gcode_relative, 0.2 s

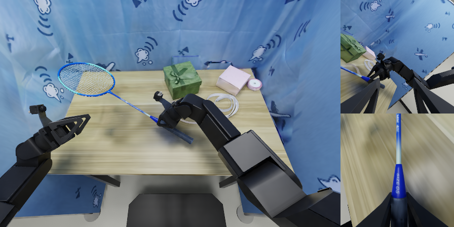R 524 67 81, 4 62 -78, 84 -44 -31, 22. L 451 295 237, 44 -86 25, -66 -12 74, 52. Base. Camera 218 23 636, 53 1 -85, 0 -100 -1

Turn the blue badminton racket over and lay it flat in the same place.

T1 G91 G1 X-18.6 Y7.2 Z19.3 A9.5 B4.1 C1.7 S0.0
T2 G91 G1 X0.0 Y0.0 Z0.0 A0.0 B0.0 C0.0 S51.9
